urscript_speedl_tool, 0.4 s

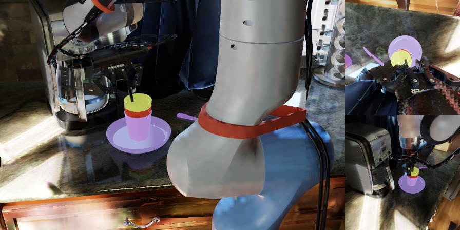R -131 508 967, 16 99 2, -95 16 -27, 34. Camera 639, 0 50 87, 100 0 0

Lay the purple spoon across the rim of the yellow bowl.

speedl(in_tool([-0.020, -0.122, -0.050, -0.05, -0.05, -0.30]), a=5)
rq_move(156)
